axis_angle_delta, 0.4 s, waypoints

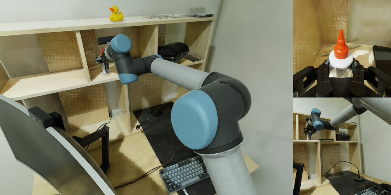R 899 246 570, 86 9 -50, 11 -99 0, 39. Camera 68 422 867, 73 -39 -55, -47 -88 0

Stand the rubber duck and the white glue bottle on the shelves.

position: -0.8 0.0 0.2; rotation: 0.00 -0.03 -1.00 0.5; gripper: 6.8
